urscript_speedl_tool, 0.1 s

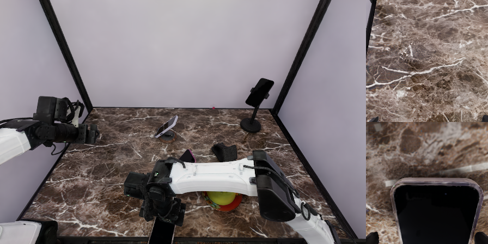R -59 629 238, -5 100 1, 98 5 -20, 90. L -372 482 482, 1 72 69, 100 0 -2, 94. Camera 660, 1 65 76, 100 -1 0

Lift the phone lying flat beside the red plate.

speedl(in_tool([0.000, 0.001, 0.005, 0.00, 0.00, 0.00]), a=5) # right
rq_move(9) # right
speedl(in_tool([0.000, 0.000, 0.000, 0.00, 0.00, 0.00]), a=5) # left
rq_move(1) # left
